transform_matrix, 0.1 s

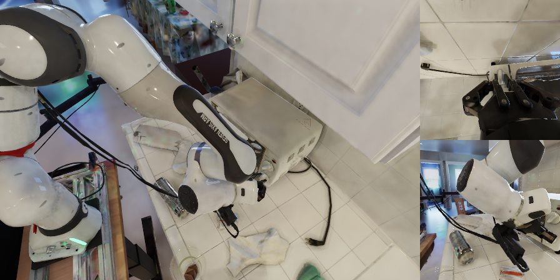R 625 -110 71, 79 18 -59, -17 98 7, 24. Camera 327 -380 755, 23 57 -79, 93 -37 0
matrix: -0.591 -0.173 0.788 0.625 -0.042 0.982 0.184 -0.110 -0.806 0.075 -0.588 0.071; gripper: 0.024

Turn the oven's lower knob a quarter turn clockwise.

gripper: 0.000
